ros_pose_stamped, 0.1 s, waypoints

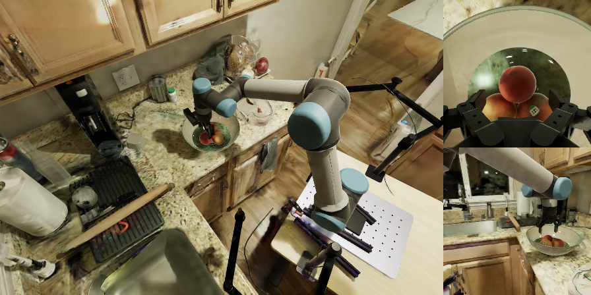R 663 102 97, 1 -1 -100, 94 -35 1, 85. Camera 131 668 1017, 36 -47 -81, -80 -60 0
pose: {position: {x: 0.6631, y: 0.1017, z: 0.0972}, orientation: {x: 0.821, y: 0.572, z: 0.001, w: 0.004}}
gripper: {position: 0.0849}

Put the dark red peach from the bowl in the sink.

pose: {position: {x: 0.6637, y: 0.1011, z: 0.0491}, orientation: {x: 0.819, y: 0.574, z: 0.000, w: 0.004}}
